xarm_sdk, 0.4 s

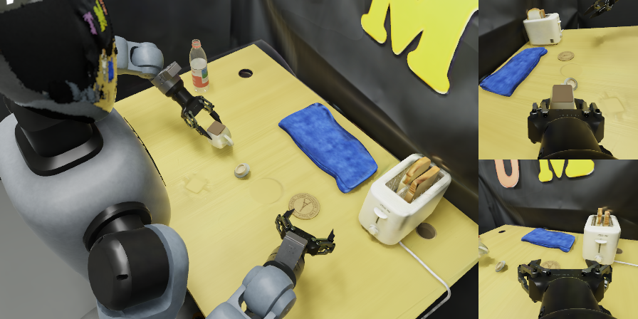R 426 -161 157, 82 41 -41, 41 -91 -8, 102. L 422 283 100, 34 -68 -65, -94 -32 -15, 58. Camera -30 -500 1026, 37 53 -76, 82 -57 -1
right.set_servo_cartesian([426.4, -161.2, 157.1, -169.2, -65.2, 14.6])
right.set_gripper_position(843)
left.set_servo_cartesian([422.5, 283.1, 100.2, -166.7, -48.3, -81.2])
left.set_gripper_position(482)

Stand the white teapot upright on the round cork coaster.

right.set_servo_cartesian([437.0, -131.6, 174.5, -160.4, -60.4, 18.7])
right.set_gripper_position(801)
left.set_servo_cartesian([425.5, 230.7, 125.0, -147.4, -47.8, -101.2])
left.set_gripper_position(141)
